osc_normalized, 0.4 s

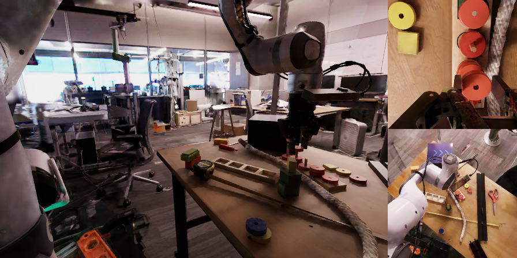R 686 -72 74, 0 0 -100, -88 48 0, 35. Camera 69 -308 265, 62 75 -22, 77 -64 -3

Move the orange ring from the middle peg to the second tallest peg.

[0.022, -0.001, -0.058, 0.000, 0.000, 0.000, 0.38]
